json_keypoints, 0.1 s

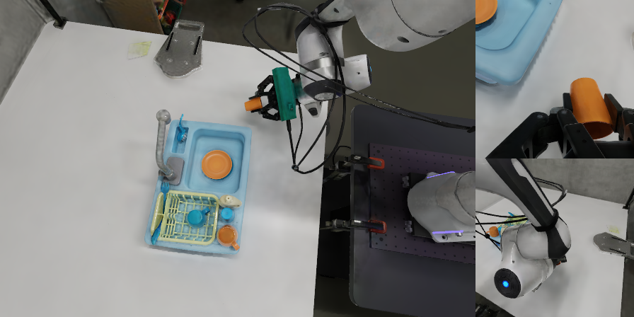R 525 -249 121, 75 -1 -67, 33 -86 38, 39. Camera 513 174 829, 5 -31 -95, -99 -15 0
{"arm": {"points": [435.6, -246.8, 201.3, 515.5, -223.2, 110.2, 534.6, -273.9, 132.6]}}

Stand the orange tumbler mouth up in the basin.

{"arm": {"points": [450.1, -232.5, 227.0, 532.6, -228.5, 139.4, 542.1, -242.6, 149.9]}}
